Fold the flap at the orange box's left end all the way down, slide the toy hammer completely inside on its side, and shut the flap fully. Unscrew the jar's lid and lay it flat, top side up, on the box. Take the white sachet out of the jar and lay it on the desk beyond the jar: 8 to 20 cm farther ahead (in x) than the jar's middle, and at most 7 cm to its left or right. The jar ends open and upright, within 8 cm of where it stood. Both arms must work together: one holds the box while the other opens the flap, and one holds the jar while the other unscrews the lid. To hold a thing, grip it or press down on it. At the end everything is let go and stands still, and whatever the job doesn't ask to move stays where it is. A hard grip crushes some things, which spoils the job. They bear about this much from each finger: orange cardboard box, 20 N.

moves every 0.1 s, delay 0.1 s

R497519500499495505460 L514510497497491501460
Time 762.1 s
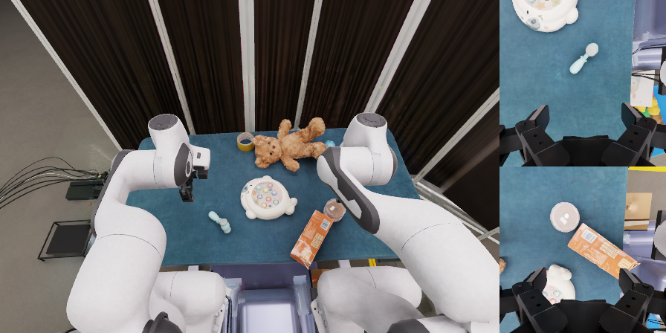C556 R568703358499600496501496400085e573614244 L445699359501600500501500400085e447615241

R494539500498490511460 L529520494495482503460
R492558502497487516460 L541528492492478505460
R491561503497486517460 L542528494493476504460
R490556503497486516460 L540527493493475504460
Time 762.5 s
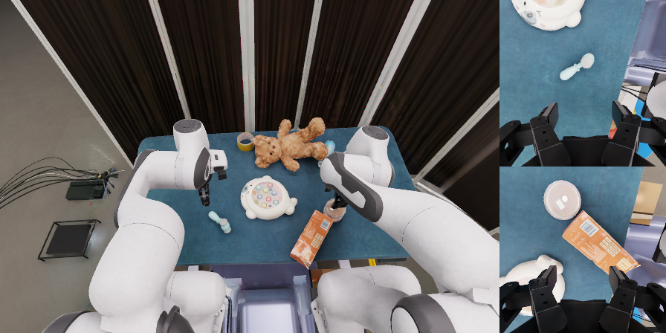C556 R566720358483598491517494402057e576611253 L457707356497600492528493404060e450613246

R491553503497487515460 L541528492493475504467
R492547503498488514460 L543527490492475504476
R493544503498489513470 L543527489492474504485
R494540503498490512480 L542526487492474504493
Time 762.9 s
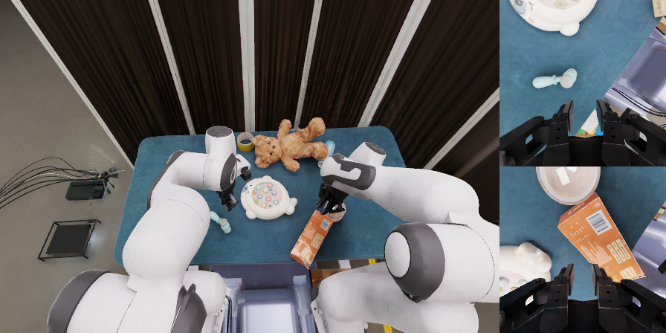C556 R562744357464591480539496408013e577608280 L476720351497597478566485426022e454609258

R494539503498490512490 L543526485492474504500
R495530504499493509500 L544525482492474504500
R496522503499495507500 L545524481492474504500
R497508502500498503500 L547524476492473504500
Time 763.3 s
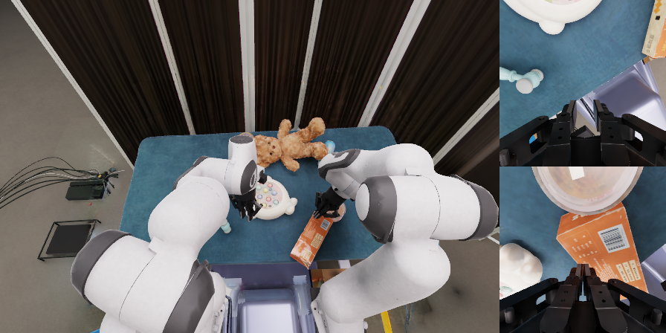C556 R560756358456586474549499413003e573610299 L492730345502594467588483455022e456608269

R499502501 L549524472492472505500
L550524468491472505500
L550523466492472504500
L548521464492472504500
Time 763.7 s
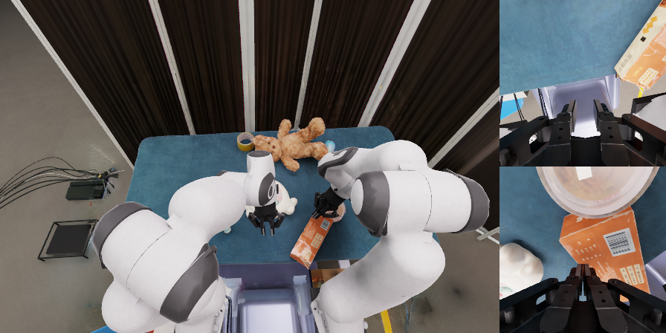C556 R560757358454585473550500413003e572611302 L515741331513589457599487503022e459608279

L547520462492472504500
L548520462492473504500
L547521464493473504500
L542523470494480503500
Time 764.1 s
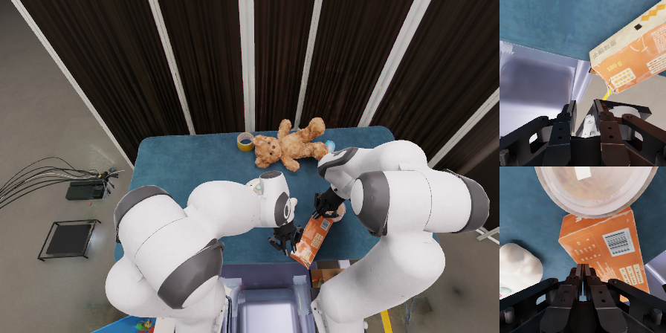C556 R560757358454585473550499413003e572611302 L535749315525585454590497544022e462610287

L537524475496487501500
L525520487498494500500
L516514494
L506505499
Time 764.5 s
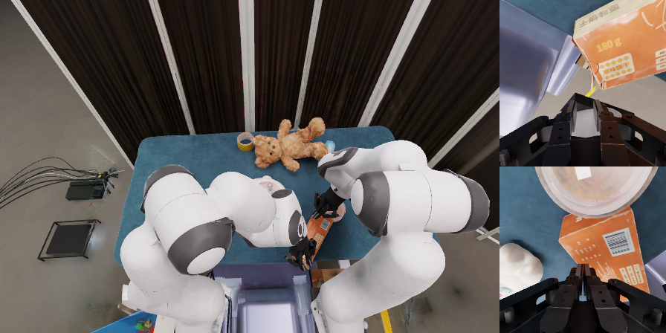C556 R560757358454585473550499413003e572611302 L545757308530584454584499554022e466613298

L502501500
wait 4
R500502500 L500503499
R500505501 L499506499
R500506501 L500508500
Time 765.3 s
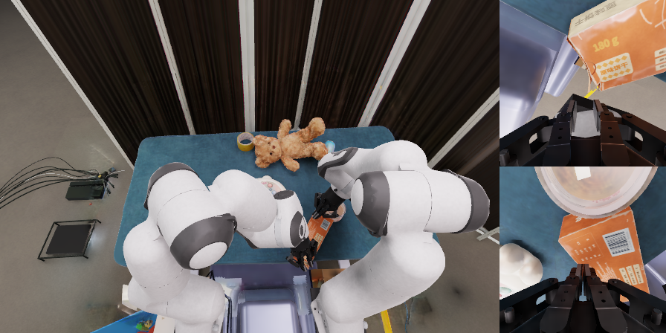C556 R560758358455585473550499413003e571611302 L546758308530584454584500554022e466614300

R500507502 L500508501
R499506502 L501507501
R499506502 L501507500
R499505501 L501508500
